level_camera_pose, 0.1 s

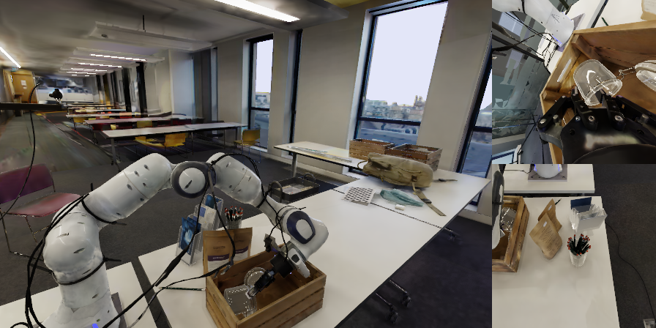R 26 628 647, -76 52 -40, 12 71 70, 44. Camera 720, 1 27 96, 100 -2 0
R507657412424552460512571570044

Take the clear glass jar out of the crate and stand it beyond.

R507657411424552460512571569040
